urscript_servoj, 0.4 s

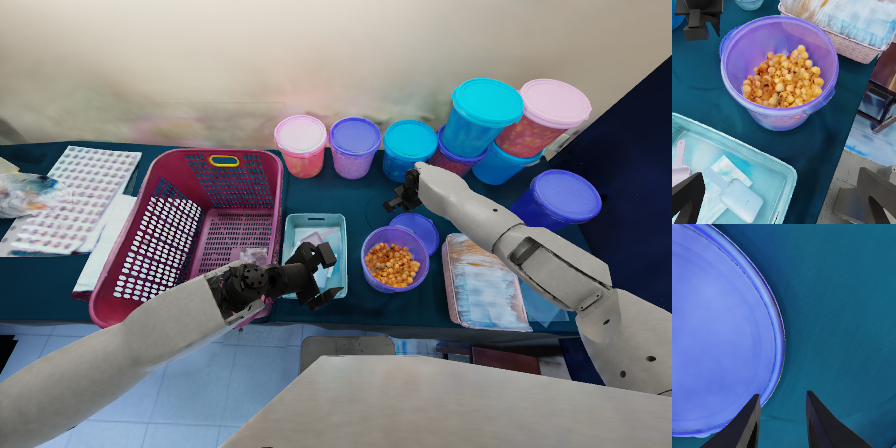R joints -41 -28 61 57 40 4 68, 640 -208 69, 2 0 -100, 87 50 1, 28. L joints -5 63 -35 -139 35 39 10, 308 74 342, 30 -68 -67, -91 -41 1, 90. Torso joints -94. Base. Head 0 63. Camera 160 59 893, 44 0 -90, 0 -100 0
servoj([-0.7121, -0.4851, 1.0680, 0.9916, 0.6956, 0.0703, 1.1798]) # right
rq_move(177) # right
servoj([-0.0953, 1.1037, -0.6181, -2.4323, 0.6165, 0.6827, 0.1742]) # left
rq_move(1) # left
set_torso([-0.094])
set_base([0.000, 0.000, 0.0000])
set_head([0.0004, 1.1034])

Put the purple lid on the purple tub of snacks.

servoj([-0.7057, -0.4449, 1.0822, 0.9071, 0.7074, 0.0974, 1.1277]) # right
rq_move(175) # right
rq_move(0) # left
set_base([0.000, 0.000, -0.0004])
